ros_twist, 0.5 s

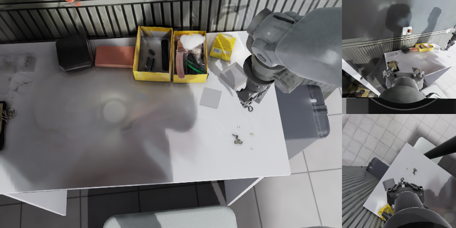R 460 -228 49, 0 -1 -100, -61 80 0, 15. L 297 449 200, 75 -32 -58, -38 -93 2, 89. Camera 112 4 915, 36 -3 -93, -9 -100 0

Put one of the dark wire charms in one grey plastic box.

right_twist: {linear: {x: 0.053, y: 0.004, z: 0.012}, angular: {x: 0.00, y: 0.00, z: -0.03}}
right_gripper: {position: 0.008}
left_twist: {linear: {x: 0.000, y: 0.000, z: 0.000}, angular: {x: 0.00, y: 0.00, z: 0.00}}
left_gripper: {position: 0.089}
